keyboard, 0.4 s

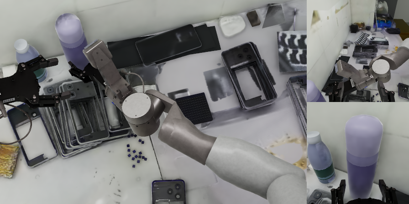R -175 961 518, -59 34 73, 78 -1 63, 69. L -187 753 358, 88 28 38, 39 1 -92, 70. Camera 1061, 0 93 38, 100 0 0

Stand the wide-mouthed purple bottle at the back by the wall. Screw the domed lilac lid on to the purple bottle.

R> d33 r27 s41
